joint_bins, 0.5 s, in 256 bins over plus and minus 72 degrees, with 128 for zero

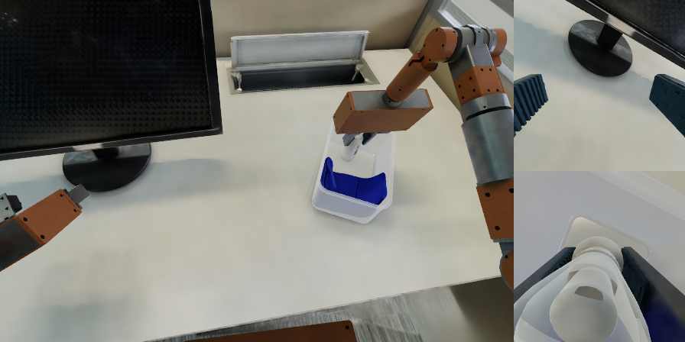R joints 141 -102 -81 -59 -15 95 -1, 616 -210 78, 24 -1 -97, -1 -100 0, 35. L joints -78 -96 99 -136 11 75 -30, 460 391 133, 77 0 -63, 30 -88 36, 88. Camera 215 101 565, 56 -11 -82, -12 -99 5

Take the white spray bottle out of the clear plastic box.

136 127 128 120 127 144 126 73 128 128 128 128 128 128 128 255
